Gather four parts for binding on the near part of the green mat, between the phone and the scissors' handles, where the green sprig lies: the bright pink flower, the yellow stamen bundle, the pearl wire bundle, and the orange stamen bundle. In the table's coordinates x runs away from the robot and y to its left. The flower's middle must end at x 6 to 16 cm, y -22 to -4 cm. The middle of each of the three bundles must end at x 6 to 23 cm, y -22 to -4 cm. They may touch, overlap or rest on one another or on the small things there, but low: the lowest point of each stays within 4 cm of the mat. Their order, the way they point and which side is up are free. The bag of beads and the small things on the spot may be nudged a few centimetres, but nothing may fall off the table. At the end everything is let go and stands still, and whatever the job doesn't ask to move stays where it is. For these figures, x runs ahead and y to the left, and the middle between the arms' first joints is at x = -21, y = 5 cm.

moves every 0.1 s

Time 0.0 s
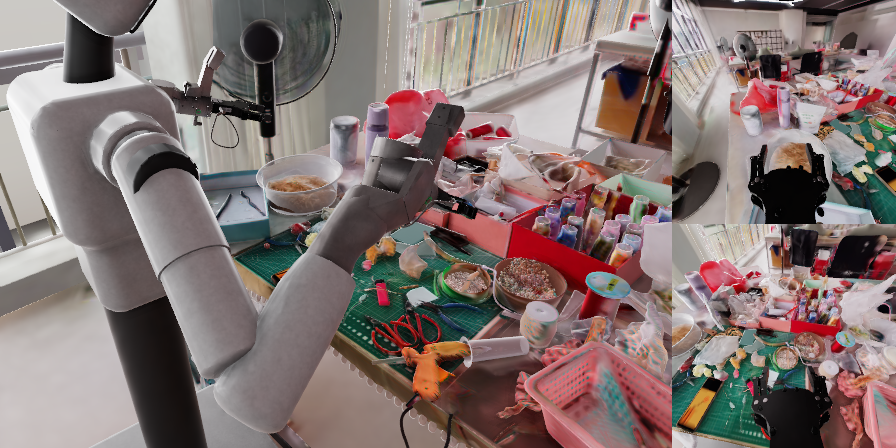C531 R552612452549557566580500441070e478608349 L453612582590526535536502407071e358639500

R495510510497502503487
R490519521494503506487
R490512521497501504491e514502514
R492509521498501503500e515500514
R491519520494503505500
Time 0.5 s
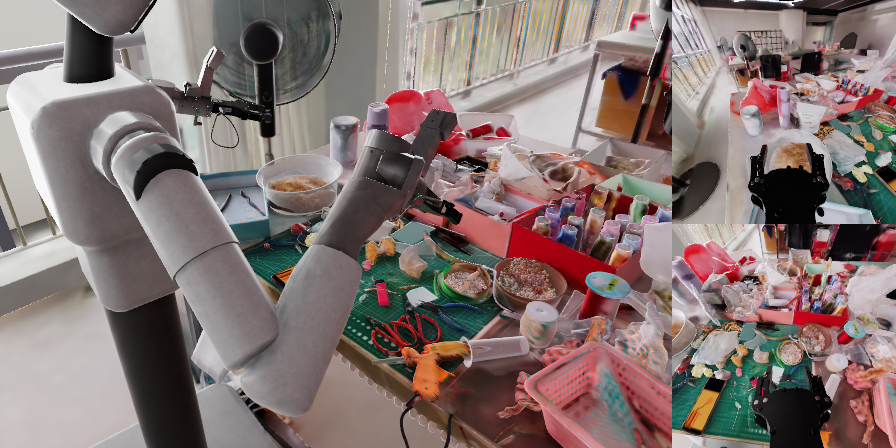C531 R548621459547566558577501436058e484611357 L453612582590526535536502407071e358639500

R486522529494503507500
R491512522496502504500e518496516
R491512521496502504500e517494516
R492518521494504505500
R487521528494503507500
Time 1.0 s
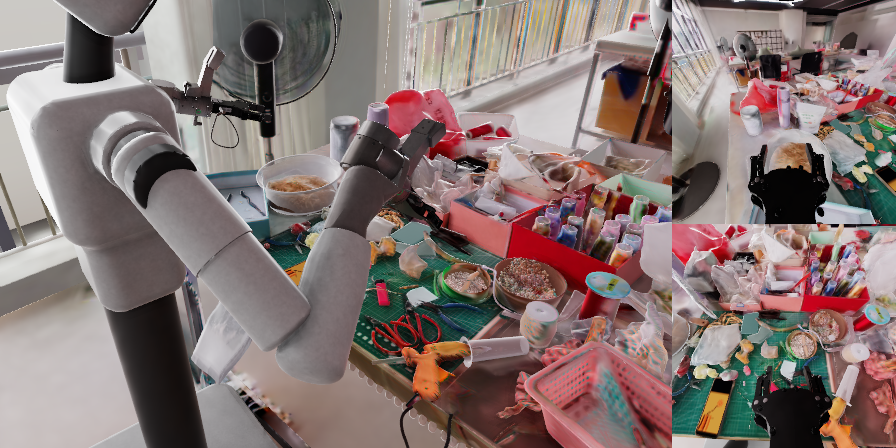C531 R542631470543577548572503431058e492612369 L453612582590526535536502407071e358639500

R491513521496501505500e516492518
R492513521496502504500e517488516
R493518521494504504500
R487521527494503506500
R490514521496502505500e513492522
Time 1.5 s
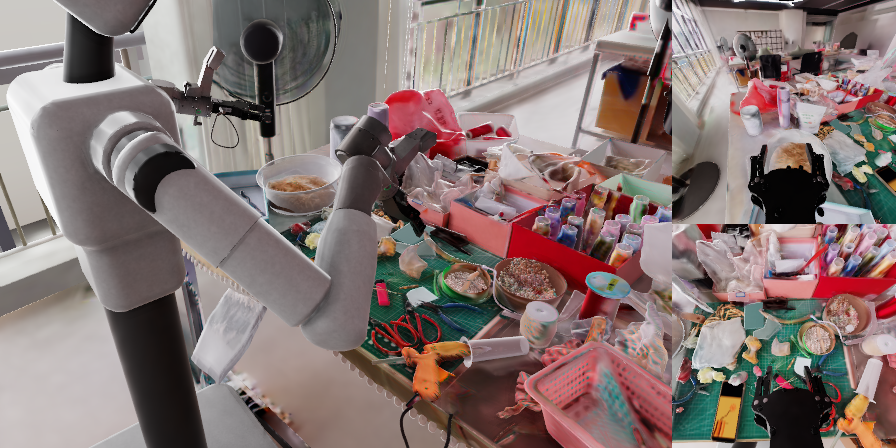C531 R537641481537585538568503427058e499611383 L453612582590526535536502407071e358639500

R491514521496502505500e519479518
R493518521494503505500
R491520525493504506500
R492513519495503504500e515477523
R495512519495502503500
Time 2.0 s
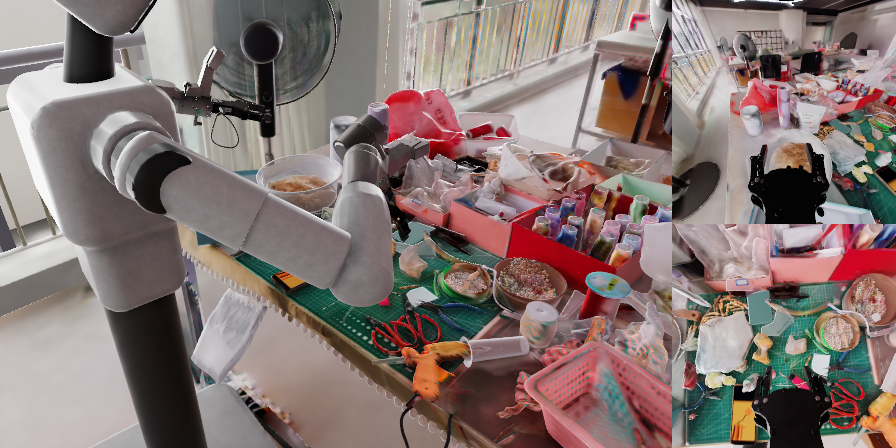C531 R532649490530591529564503423058e506602393 L453612582590526535536502407071e358639500

R493517523494503505500
R488521526494503506500e505486538
R493514519495502503500
R495511515496502503500
R494511515496503504500e501489523
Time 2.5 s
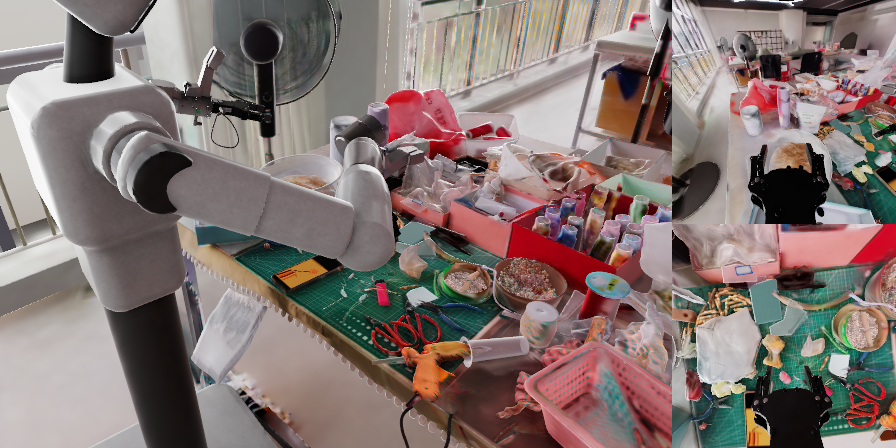C531 R527658500522596518559502420058e508597409 L453612582590526535536502407071e358639500

R494511513497502503500e501487522
R498506511497501501500
R497506508498502502500
R497505508
R498505506498501501500e500491510
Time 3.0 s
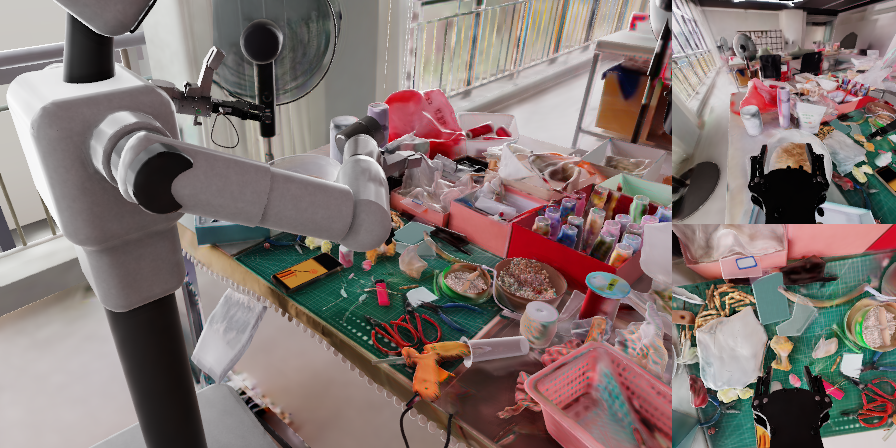C531 R525662505519597514557501418058e507594417 L453612582590526535536502407071e358639500

R497505505e501490511
R500503505498501500500
R499503506
R499503505499500501500
R499501502
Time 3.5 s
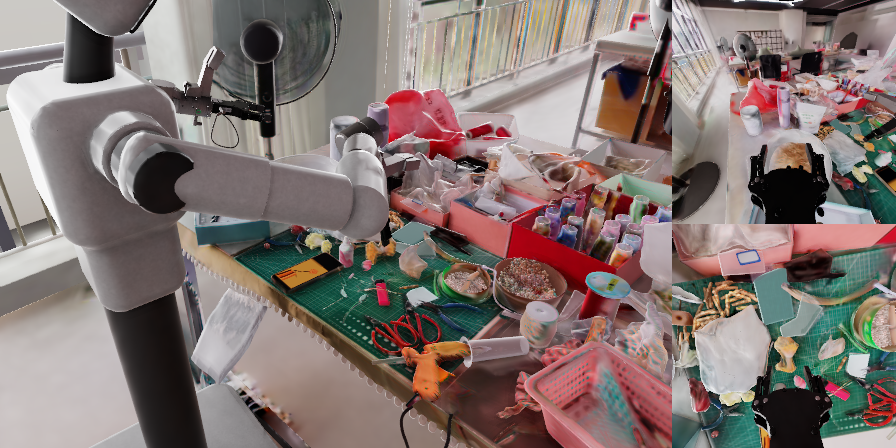C531 R524664507518598512556499417058e506592421 L453612582590526535536502407071e358639500

hold
hold
hold
R503508503500498500494
R506514505500497500494
R506514502500498500495
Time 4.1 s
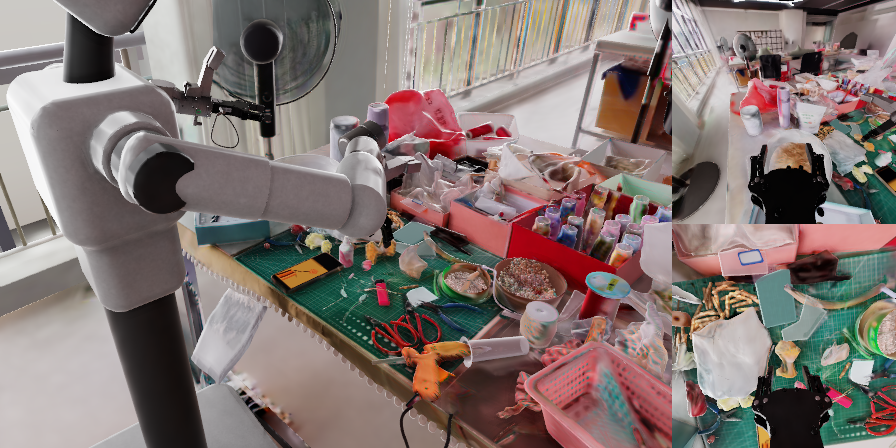C531 R526667509518598513559500419053e506593422 L453612582590526535536502407071e358639500

R503512500
R501512500
R500512500
R500510500499499500500
R500507499
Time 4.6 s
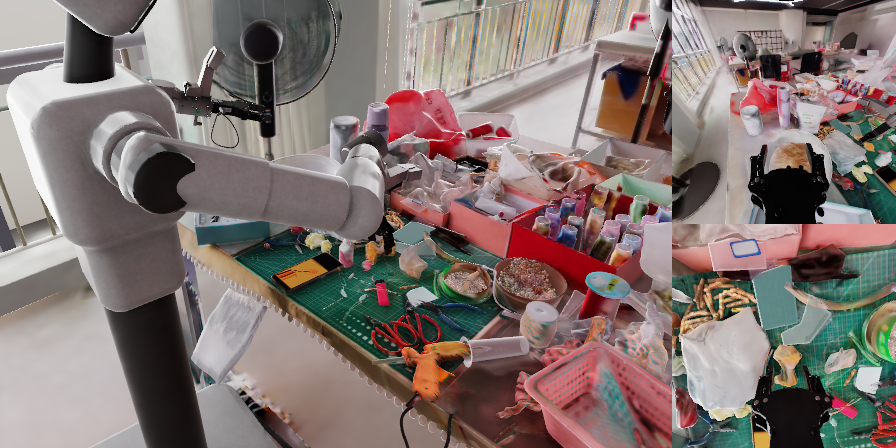C531 R527672509517598512559500420052e505594423 L453612582590526535536502407071e358639500

R499507500
R500508500
R500508499
R500506499
R499504499
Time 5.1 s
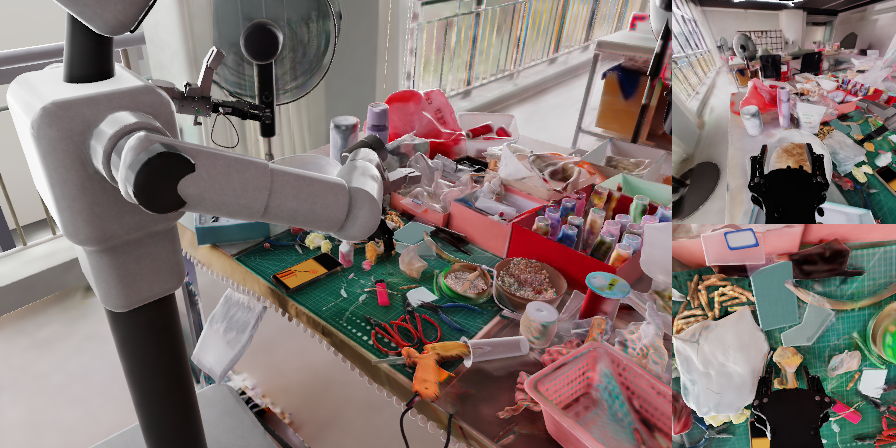C531 R527674509517598512560500420052e504595424 L453612582590526535536502407071e358639500

R499502500
hold
hold
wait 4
R500500500500500500460
R500500500500500500460
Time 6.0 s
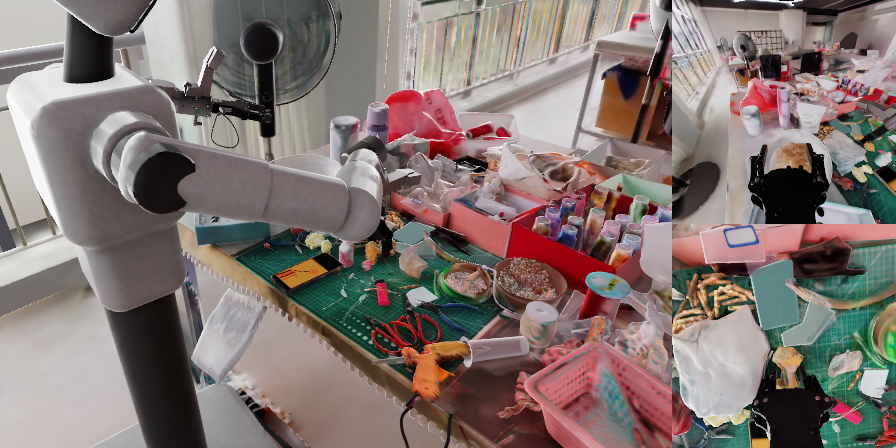C531 R526675509517598512560499420039e504595424 L453612582590526535536502407071e358639500

R500500500500500500460
R500500500500500500463
R500500500500500500464
R500500500500500500464
R500490499
R499480499
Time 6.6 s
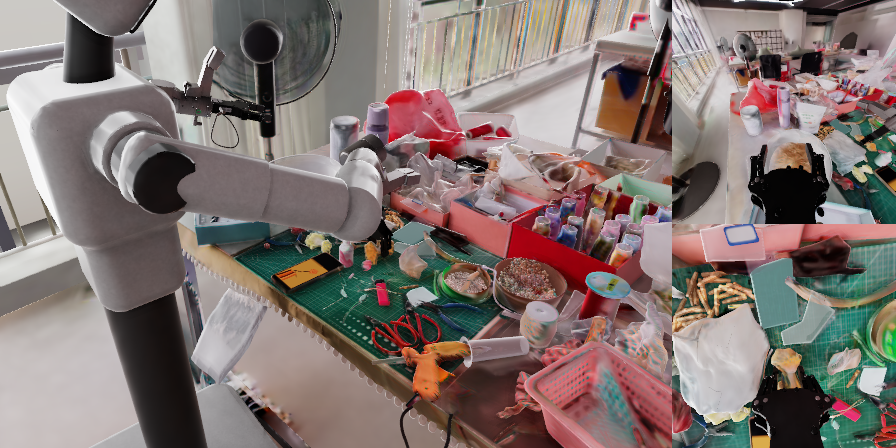C531 R526674508517598512560499420036e504595424 L453612582590526535536502407071e358639500

R499468498
R498462496
R500475498
R502490501
hold
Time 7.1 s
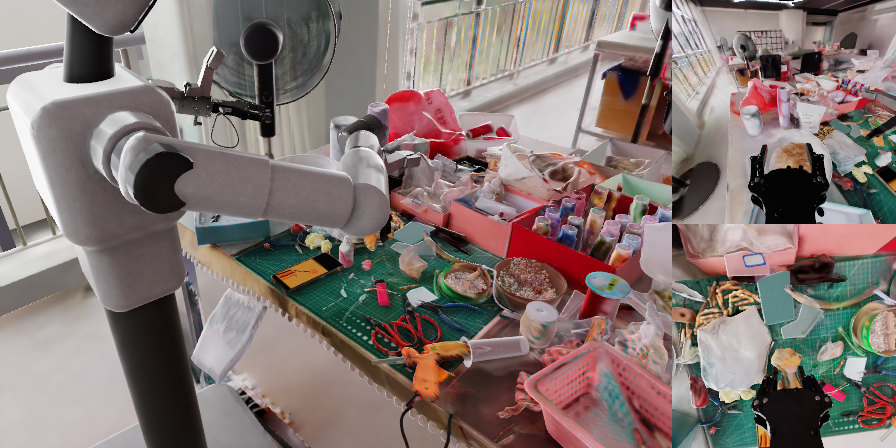C531 R525663507517598512560499420036e507591420 L453612582590526535536502407071e358639500

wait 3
R498494488500493501490
R494490476500485500490
R494489471501482500490
R492489470500482500490
R491492471500482499490e510480467
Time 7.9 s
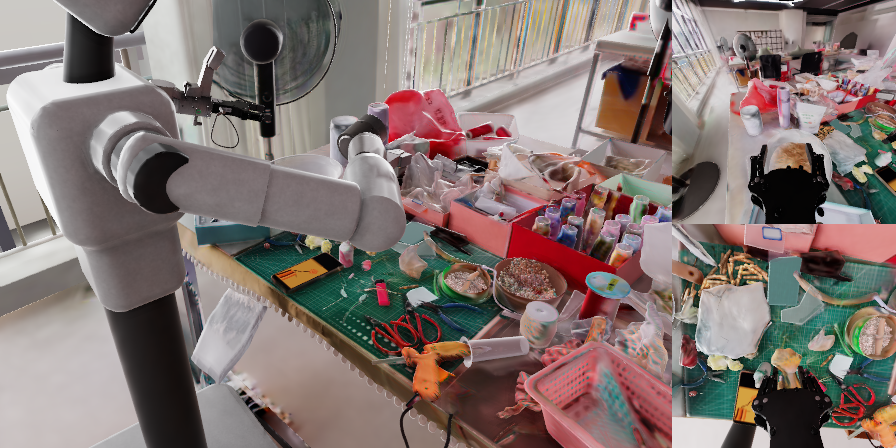C531 R521659496512598517579501439036e511589406 L453612582590526535536502407071e358639500

R489494473500481499490e509478469
R488497472499481499490
R485499476500482499490
R481503477500482500490
R478504478500482501490e500494477
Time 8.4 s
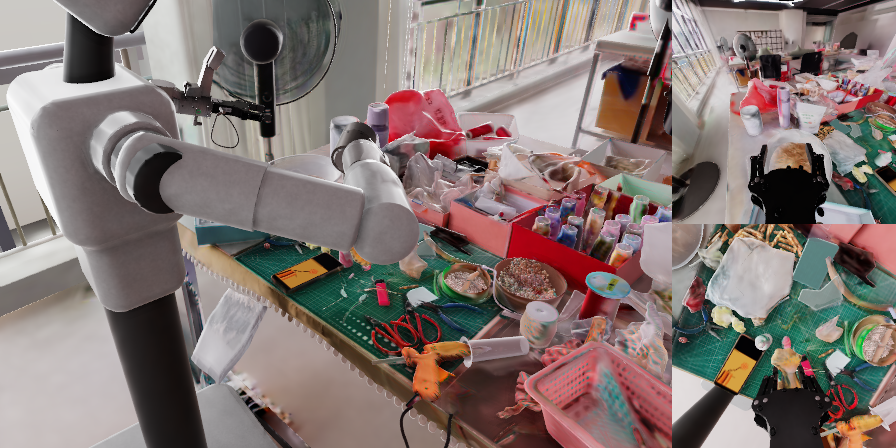C531 R513658484507598521595500469036e513585392 L453612582590526535536502407071e358639500

R478505478500482501490e500491479
R480505477499481499490
R480505477499482500490
R478506478499482500490
R479506477499482500490
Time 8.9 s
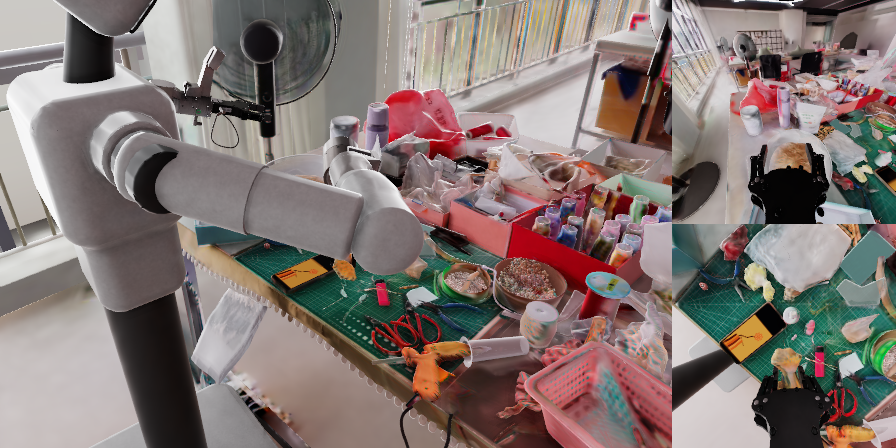C531 R502660474500598521600500503036e512581382 L453612582590526535536502407071e358639500

R478505477500482500490
R481511479500483500490e500478489
R483515482499485500490e501479495
R492511486499491499490
R495511493500495499490
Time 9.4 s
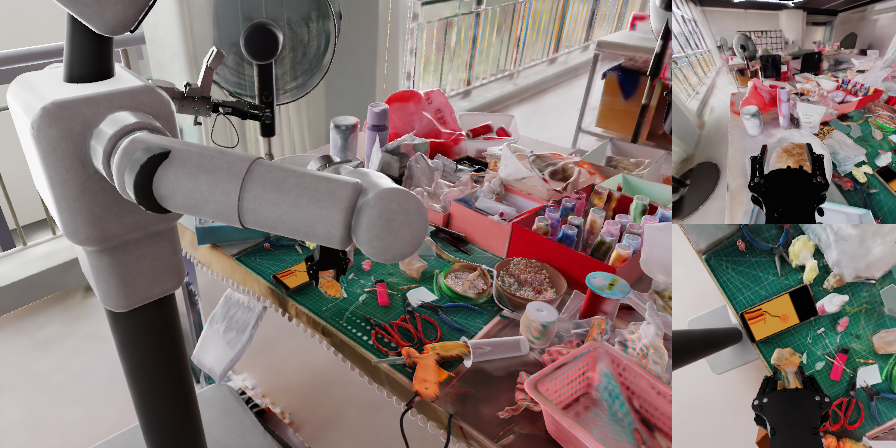C531 R494666466495598521596500527036e512574378 L453612582590526535536502407071e358639500

R497514496500497500490
R496515496
R498510497e502494506
R498508499e503492508
R501506500
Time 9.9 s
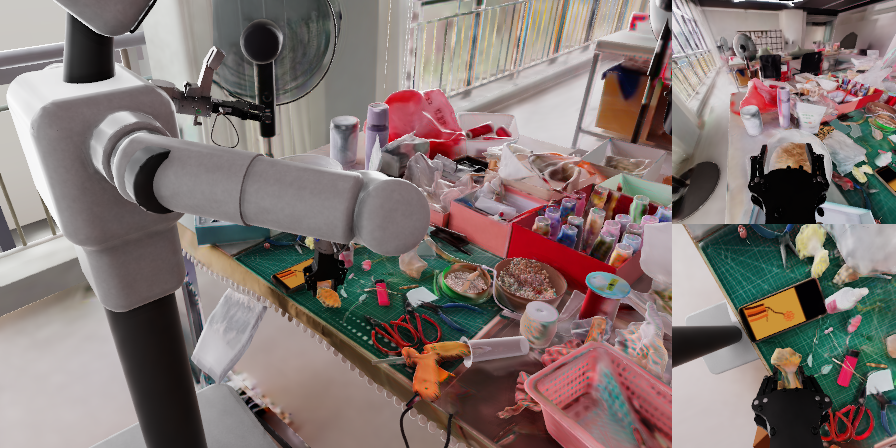C531 R493671464494598521596500528036e512573379 L453612582590526535536502407071e358639500

R500507500
R500508500
R499509500
R499508500
R499506499e502495506
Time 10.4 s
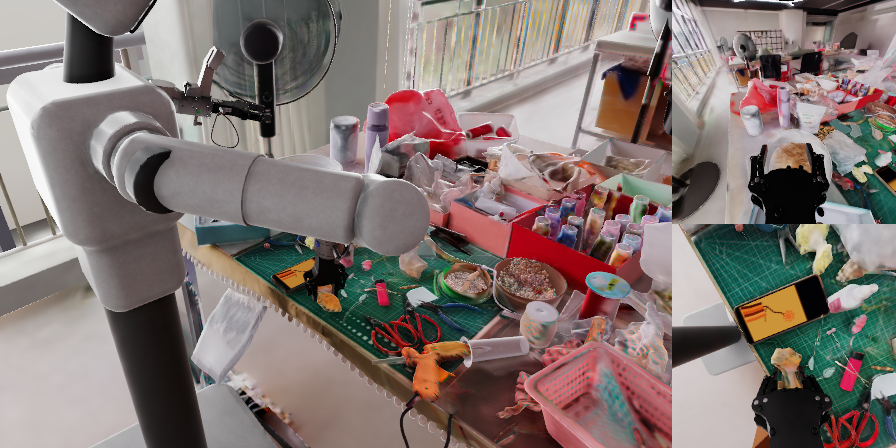C531 R493674465494598521596500528036e512574381 L453612582590526535536502407071e358639500

R499503499e502494505
hold
hold
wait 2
R500500500500499500518
R500500500500499500518
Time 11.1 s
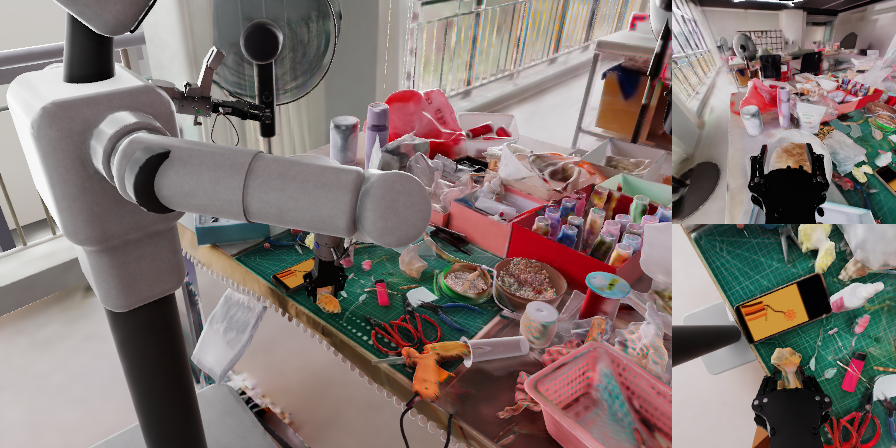C531 R493675464494598520596500529042e513573382 L453612582590526535536502407071e358639500

R501500501500500500516
R500500501500500500505
hold
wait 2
R500488500
R500475500
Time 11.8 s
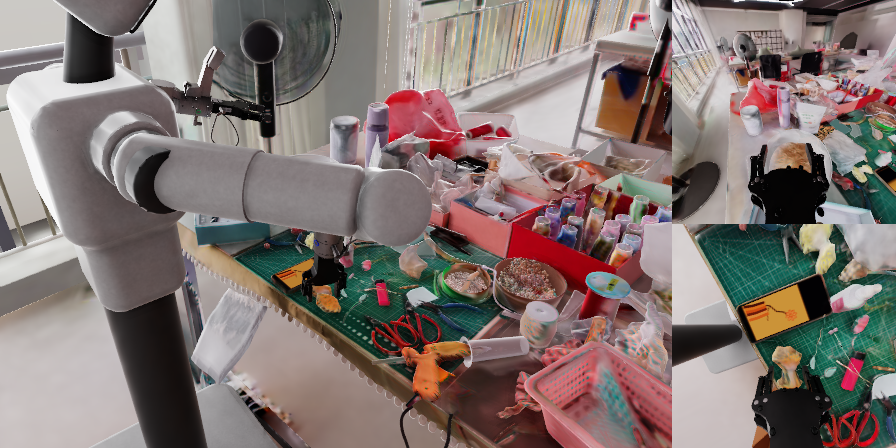C531 R493672464493598520596501529052e513572382 L453612582590526535536502407071e358639500

R510466510
R518465518502502499500
R525480525503503499500
R526496527503502500500
R524504524502502500500e504495522
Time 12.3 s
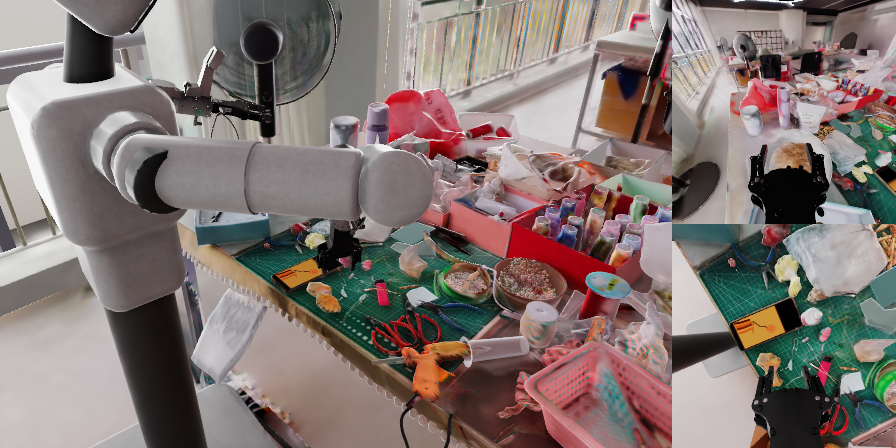C531 R502663474493597523596500527052e514567385 L453612582590526535536502407071e358639500

R524506524501503500500e503496523
R524506523501503500500
R522505522
R513504513
R511503511501501499500
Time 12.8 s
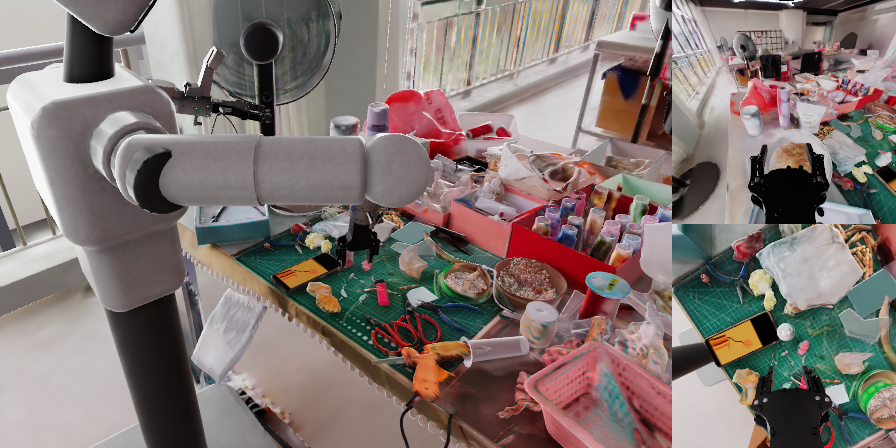C531 R511665483494597525597500524052e515566394 L453612582590526535536502407071e358639500

R511504511
R511503511501501500500
R509503509
R507502508501501500500
R506502506
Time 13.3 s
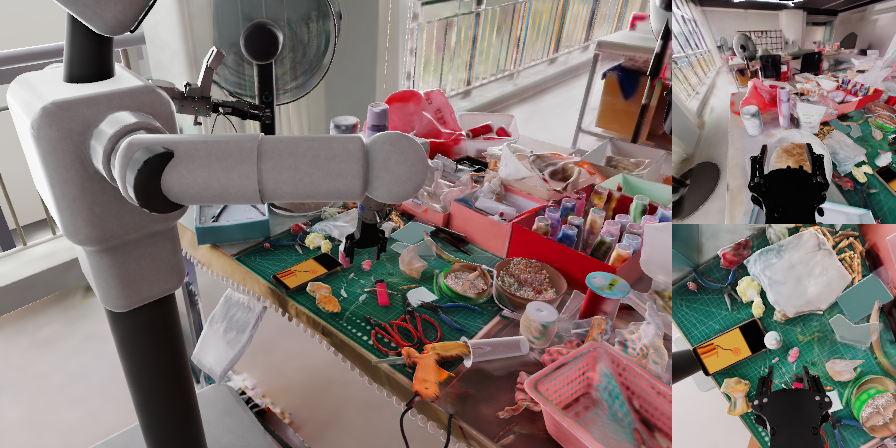C531 R515666488494596527597500522052e515567398 L453612582590526535536502407071e358639500

R505502505
R505502505
R505502505500501500500
R505502504
R502501503
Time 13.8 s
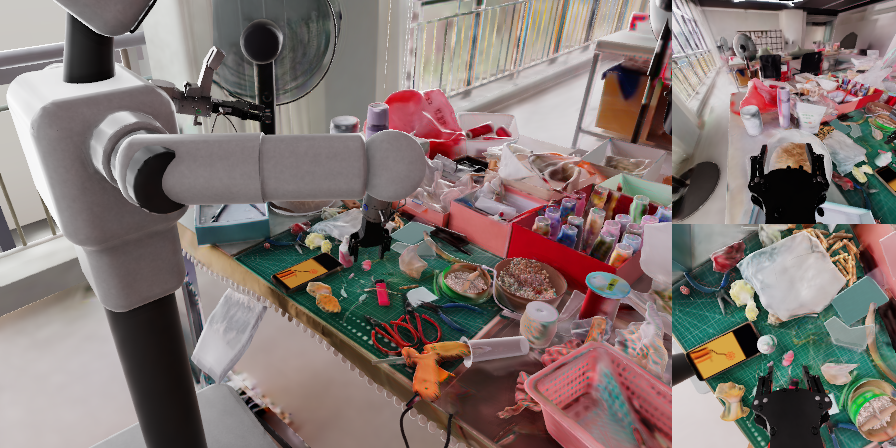C531 R518667491495596527598500521052e515568401 L453612582590526535536502407071e358639500

hold
hold
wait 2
R500507503500500500492
R500512506500499500492
R499512505500499500494
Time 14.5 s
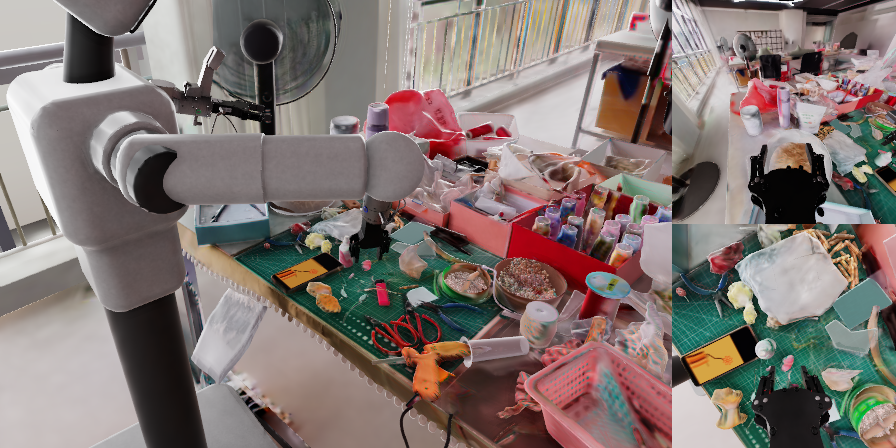C531 R518669493494596528598500522046e514569403 L453612582590526535536502407071e358639500

R500511502
R501510500
R501509499
R500508499
R500508500
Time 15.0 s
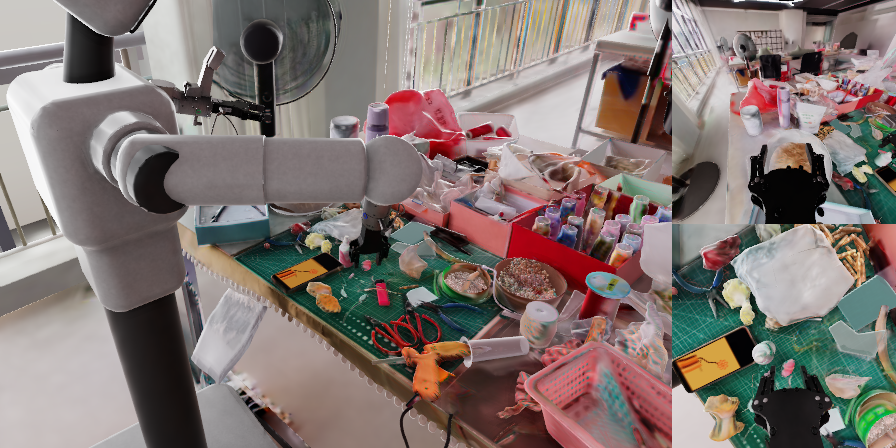C531 R518673493494596528598500522045e514572404 L453612582590526535536502407071e358639500

R500508499
R501508499
R501505499
R501503499
hold
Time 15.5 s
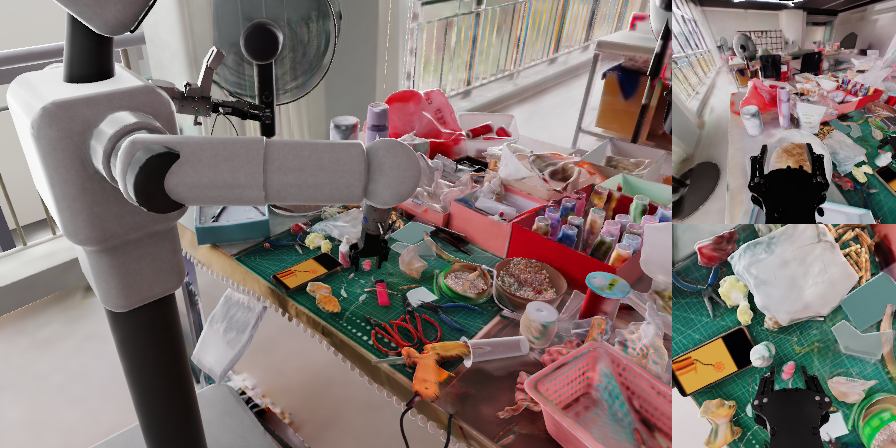C531 R518676493494596527598500522045e514573405 L453612582590526535536502407071e358639500

hold
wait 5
R500500500500499500460
R500500500500499500460
R500499500500500500467
R500499500500500500479
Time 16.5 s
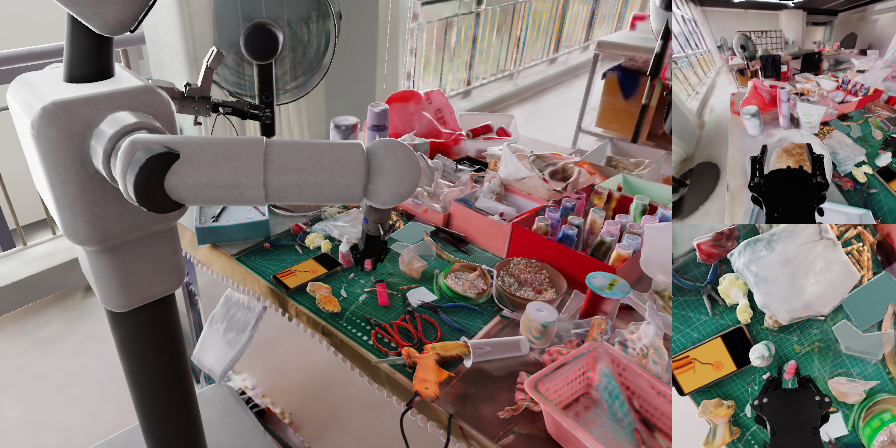C531 R518676493494596527597499523021e514573405 L453612582590526535536502407071e358639500

R500499500500500501479
R500499500500500501479
R501492500
R500486500
R499478496
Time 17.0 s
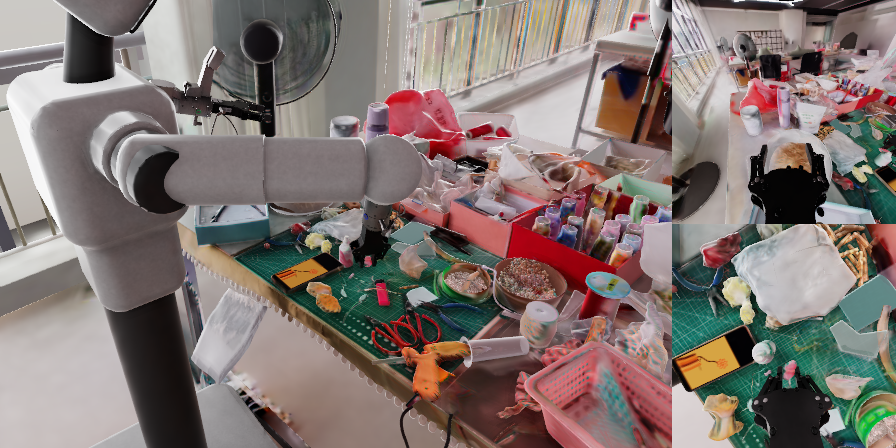C531 R518672493494596527597500523021e514571404 L453612582590526535536502407071e358639500

R499473493
R500482495
R501493499
hold
hold
R497499486500499500490
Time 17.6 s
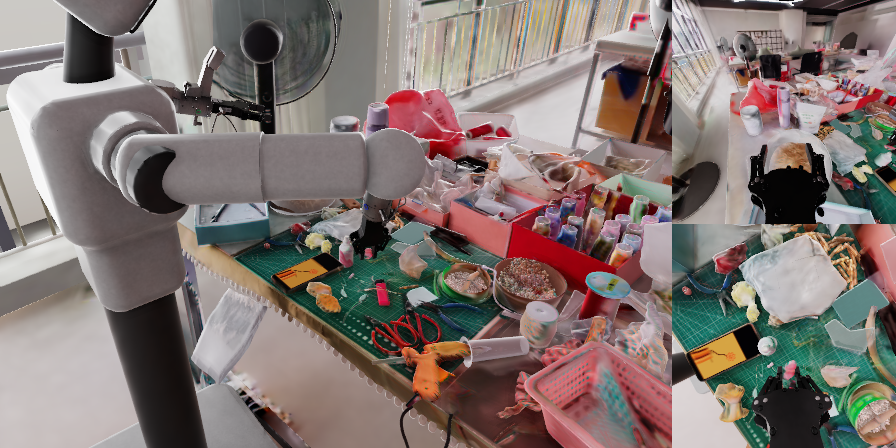C531 R517667491494596528597500523021e514568400 L453612582590526535536502407071e358639500

R494498472500498500490
R494498464500497500490
R494497464500497500490
R494497465500497500490
R494497465500497500490
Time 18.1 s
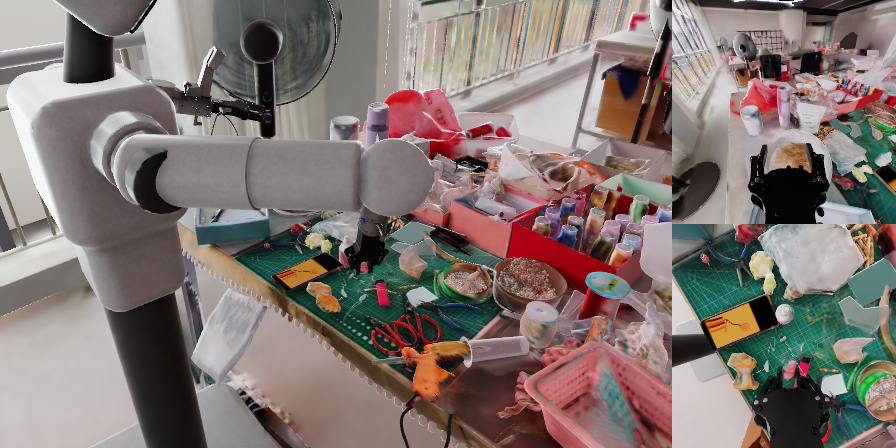C531 R514665474493596527596499528021e513565384 L453612582590526535536502407071e358639500

R494497464500497501490
R493497464
R494497464500498500490e488503463
R493497464500497500490
R493497465500498501490
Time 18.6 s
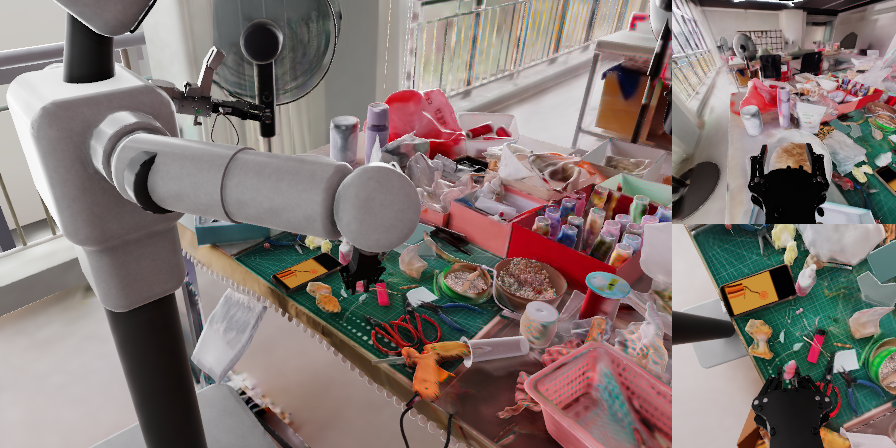C531 R511664455491596526594500534021e508565367 L453612582590526535536502407071e358639500

R493503468500498501490
R495508472500498500490
R495509478
R497512487e493510489
R498514494500499500490e497510496
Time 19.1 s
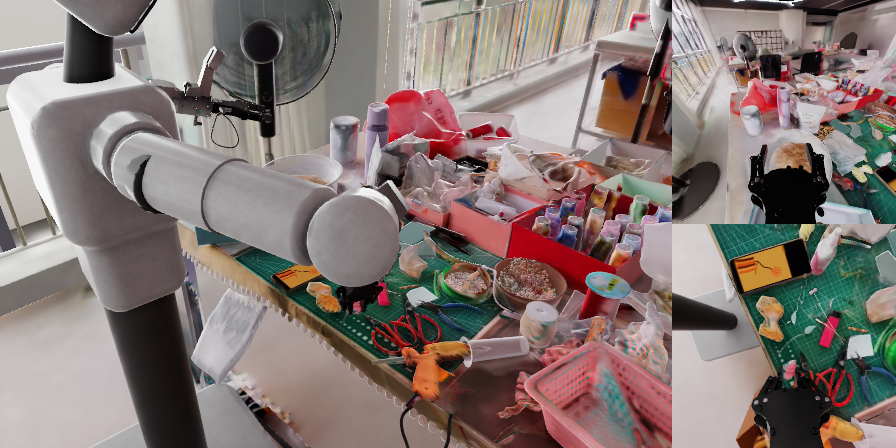C531 R509667445491596526593499536021e502567357 L453612582590526535536502407071e358639500

R497515495
R498509497
R500507498
R500508499
R499509499
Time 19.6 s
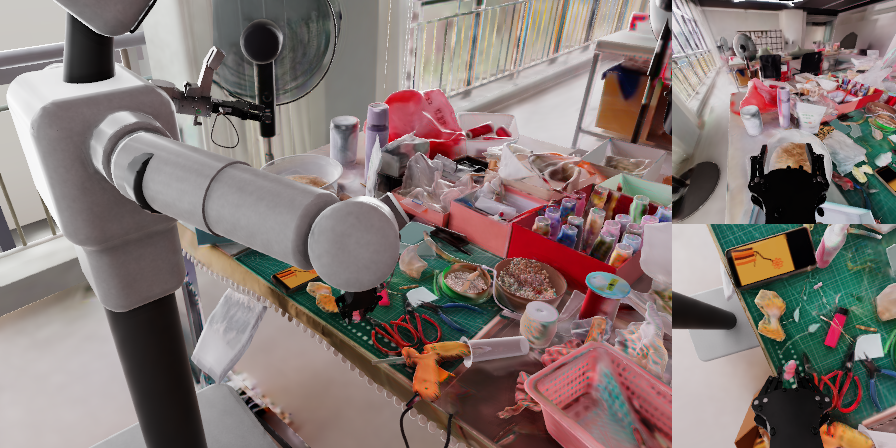C531 R509672444491596526593499536021e503569358 L453612582590526535536502407071e358639500

R498509499
R498508499
R499508499
R499506499
R499503499
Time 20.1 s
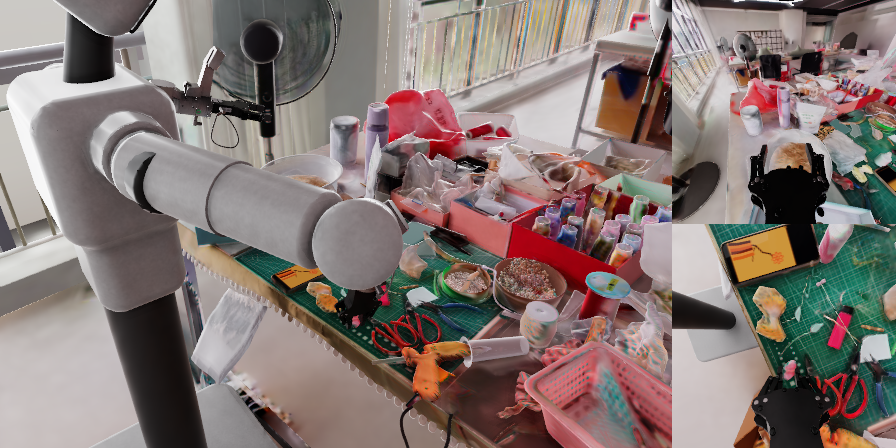C531 R509675444491596526593499536020e503569359 L453612582590526535536502407071e358639500

R499501499
hold
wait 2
R499501500500500501524
R499501500500500501524
R500501500500500500520
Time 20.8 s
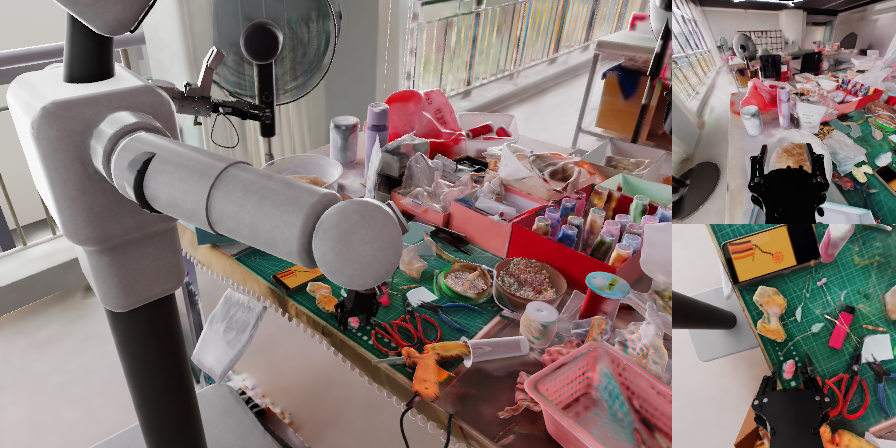C531 R509675444490596526593500536038e504569359 L453612582590526535536502407071e358639500

R499500500500500500506
hold
hold
hold
R500487500
R499473501
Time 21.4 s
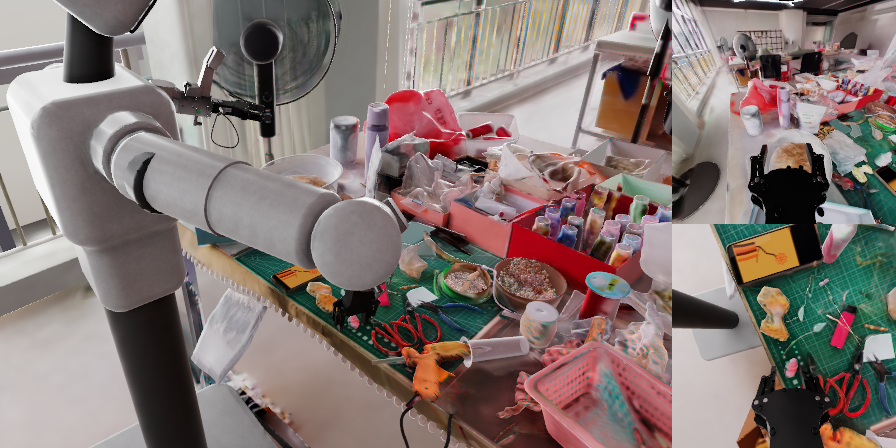C531 R507673443489596525593501536043e504569359 L453612582590526535536502407071e358639500

R494464516500499498500
R487463528499498498500
R481474535499496498500
R482485534499497498500
R480491530499497498500e515503531
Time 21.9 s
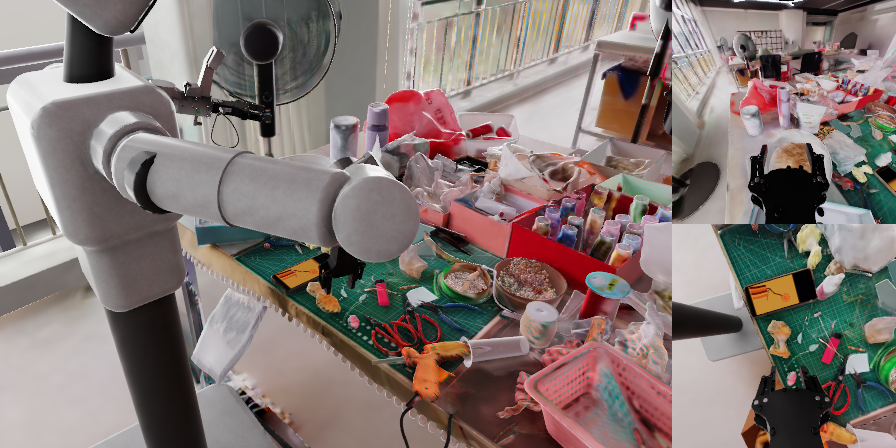C531 R500660456491597522592500538043e508566368 L453612582590526535536502407071e358639500

R480492530498497498500e513504532
R478492531498497499500
R480492531498496499500
R481493530498497499500
R481492531498497499500
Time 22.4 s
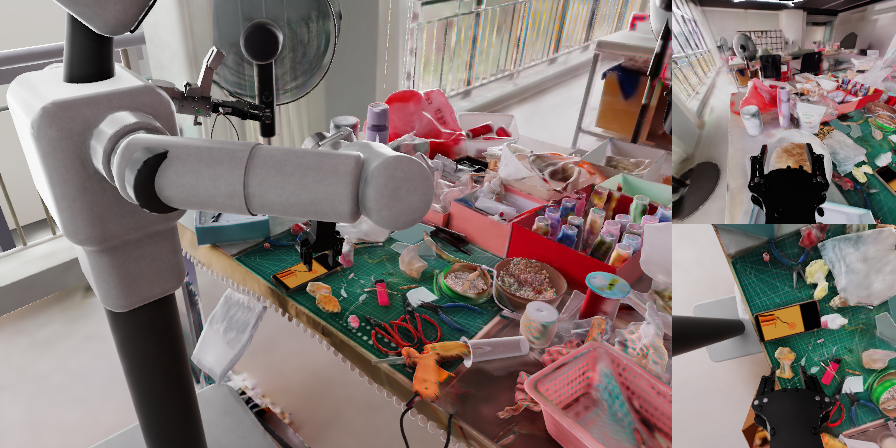C531 R491657469492598517591500542043e513568384 L453612582590526535536502407071e358639500

R480492531498497499500e505495542
R481493532499497499500e503491544
R484493532498497498500
R486493531498498498500
R494500534498498498500
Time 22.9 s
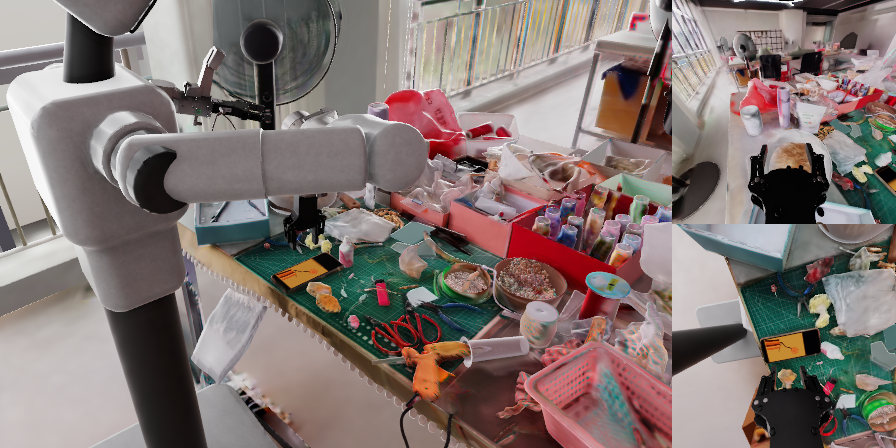C531 R482654486493599512589500546043e514566407 L453612582590526535536502407071e358639500

R503507535498498498500e491483544
R508509533498498498500e489478541
R516509530498498497500
R519512530
R519513527499499498500
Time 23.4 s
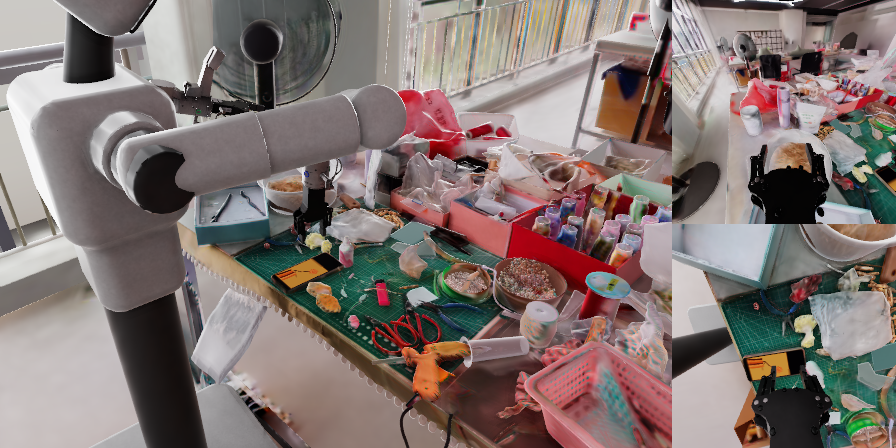C531 R487659502495599509587500549043e509561425 L453612582590526535536502407071e358639500

R512509516e489490522
R509507513e490490519
R512505514499499498500
R510505514
R507504512
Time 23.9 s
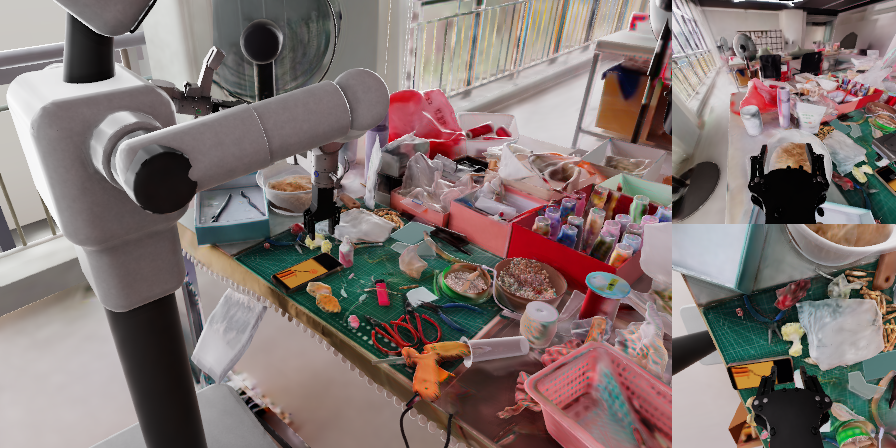C531 R491663508496600508587500550043e505559433 L453612582590526535536502407071e358639500

R506505509499499500500
R505504507
R504503507
R504503506
R504503506
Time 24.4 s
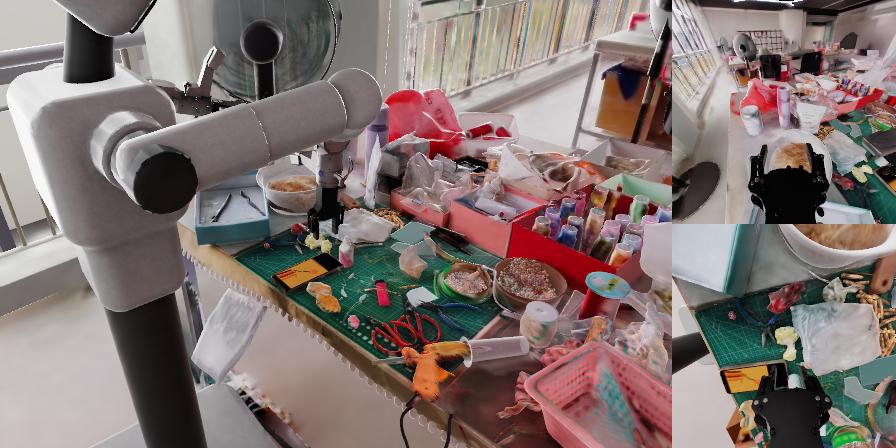C531 R494664512496600507586500550043e503560437 L453612582590526535536502407071e358639500

R504503506
R502502504
R501501502
hold
hold
R497508504501498500500
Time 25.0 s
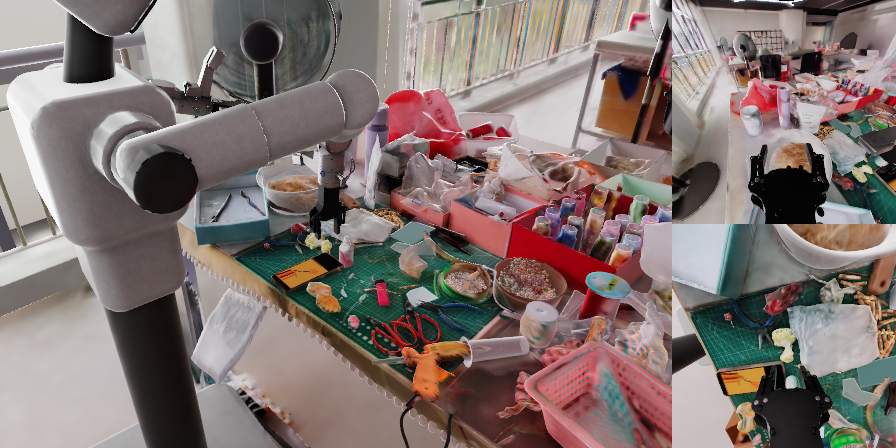C531 R494666513496600507586500551043e502561438 L453612582590526535536502407071e358639500

R495515506502497501500
R495514504
R499512502501499500500
R500511502
R499510500
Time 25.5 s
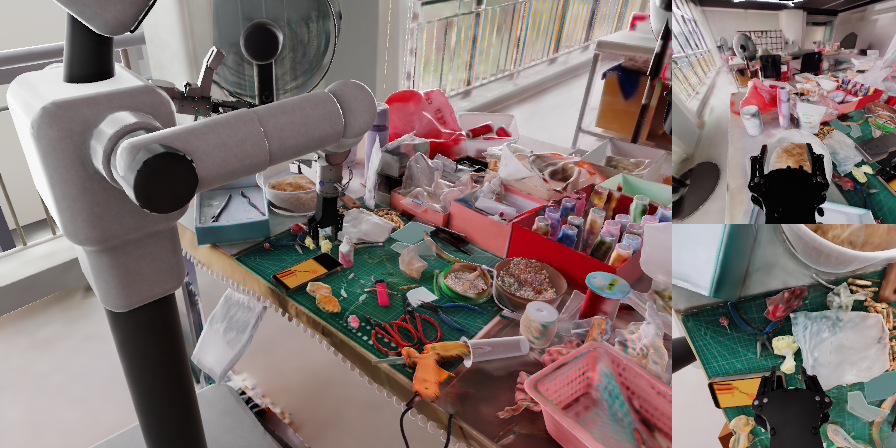C531 R493672515495599509585500553043e501565440 L453612582590526535536502407071e358639500

R499508501e502513498
R500506501e502512497
R498506501
R500506500
R500506501
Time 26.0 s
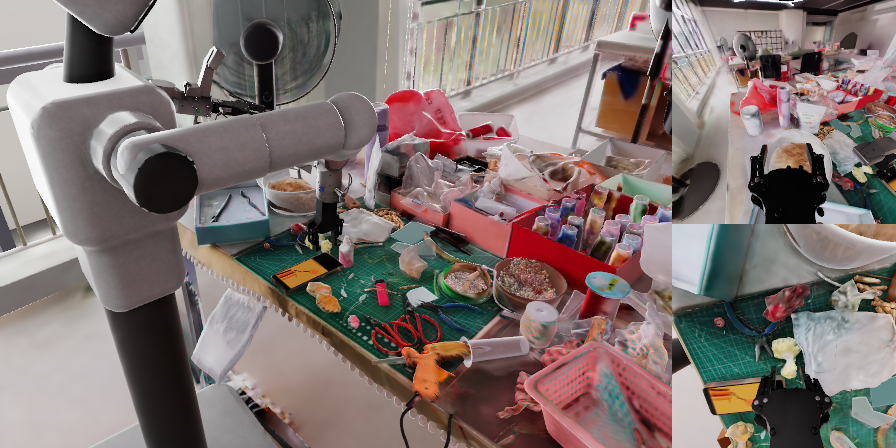C531 R493675515495599509585500553043e502569439 L453612582590526535536502407071e358639500

R500505501
R501503501
hold
hold
hold
hold
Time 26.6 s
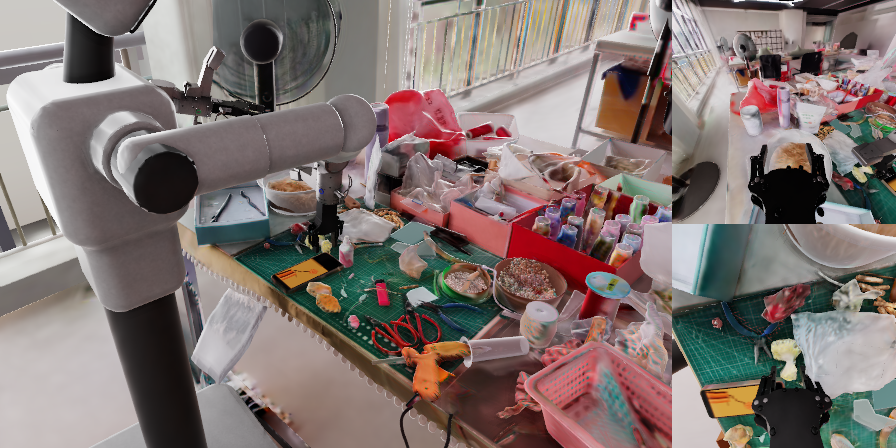C531 R493676515495599509585500553043e501570440 L453612582590526535536502407071e358639500

R500500500500499500460
R500500500500499500460
R500499500500500500468
R500499500500500500474
R500499500500500500474
R500499500500500500474
R497489498
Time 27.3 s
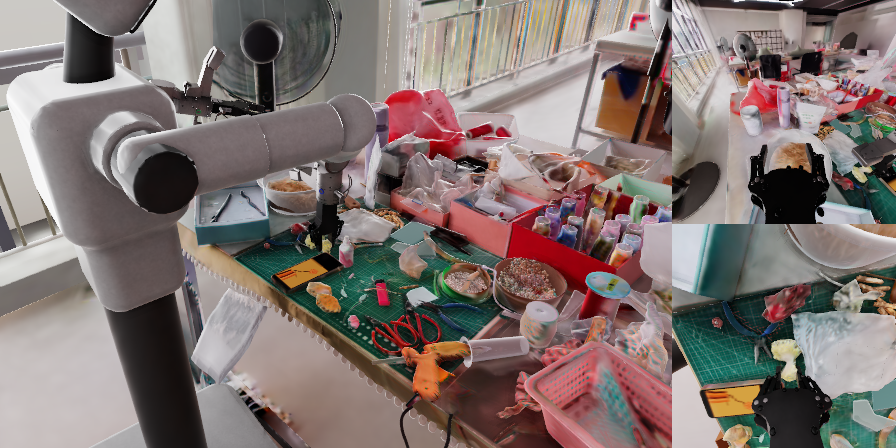C531 R493676515495599509584500554026e501570440 L453612582590526535536502407071e358639500

R494479496
R495466498
R498460499
R500473501
R501490501
